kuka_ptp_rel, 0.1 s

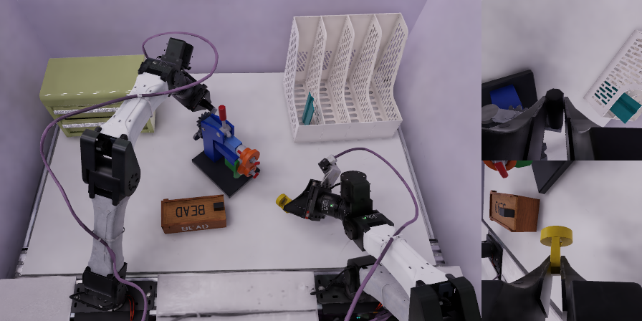R joints 9 52 13 2 -38 31, 202 -148 80, 51 72 -48, 22 -65 -73, 9. L joints -20 128 123 -53 3 -66, 501 80 154, 47 -24 -85, 58 -64 50, 19. Camera -165 16 952, 51 -4 -86, -4 -100 2

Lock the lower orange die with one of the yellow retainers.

R: PTP_REL {A1 1.47, A2 4.44, A3 0.41, A4 8.90, A5 1.33, A6 0.92}
R: GRIP(0.0)
L: GRIP(0.0)
